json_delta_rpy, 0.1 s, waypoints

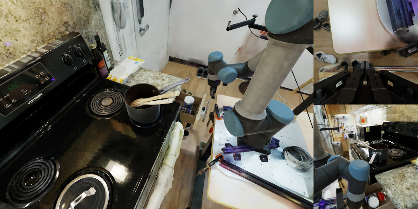R 243 -217 140, -24 0 -97, 0 100 0, 1. Camera 315 551 845, 26 -59 -76, -91 -41 0

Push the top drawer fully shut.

{"arm": {"position": {"x": -5.4, "y": -0.3, "z": -25.1}, "rotation": {"roll": 0.1, "pitch": 0.0, "yaw": -0.3}, "grip": 0.01}}
